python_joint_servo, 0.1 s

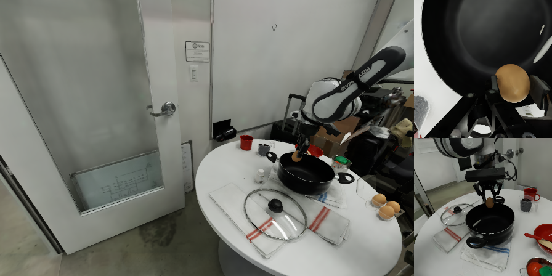R joints -8 47 1 -104 0 153 -43, 634 -70 167, 2 1 -100, -58 81 0, 38. Camera 346 692 602, 71 -52 -47, -58 -81 2
arm.servo_j([-0.143, 0.815, 0.026, -1.824, 0.003, 2.664, -0.750])
arm.gripper.move(0.038)

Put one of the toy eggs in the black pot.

arm.servo_j([-0.115, 0.926, 0.007, -1.713, -0.004, 2.644, -0.712])
arm.gripper.move(0.000)
